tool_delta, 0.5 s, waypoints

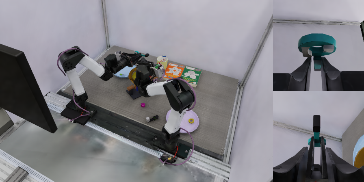R 47 706 1007, 35 -10 93, 29 96 0, 25. L 17 717 1085, 75 -21 63, -28 -96 2, 10. Camera 1006, 0 69 73, 100 0 0

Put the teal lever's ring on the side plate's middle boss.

R501499544499498500499 L500500500500500500490
